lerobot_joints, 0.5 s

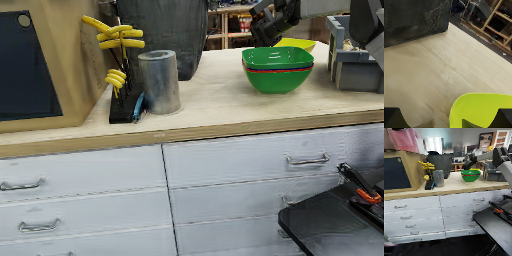R joints -6 137 127 -19 -11 -26, 656 -55 71, 87 10 -48, 27 -92 29, 41. Camera -184 577 316, 82 -32 -48, -40 -91 -7
{"j1.pos": -6.0, "j2.pos": 137.2, "j3.pos": 127.0, "j4.pos": -19.5, "j5.pos": -10.9, "j6.pos": -25.6, "grip.pos": 56}

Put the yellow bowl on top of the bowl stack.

{"j1.pos": -6.0, "j2.pos": 137.5, "j3.pos": 127.0, "j4.pos": -19.3, "j5.pos": -11.1, "j6.pos": -25.8, "grip.pos": 0}
